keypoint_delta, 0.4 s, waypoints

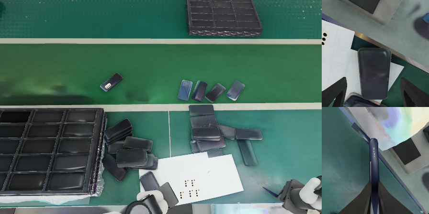R 451 707 -13, 0 100 0, -58 0 -81, 8. L 3 671 -20, 0 100 0, -87 0 -50, 64. Camera 754, 2 89 45, 100 -2 0

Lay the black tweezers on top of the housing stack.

R500497498497500493505500506 L500500500496500498504500502
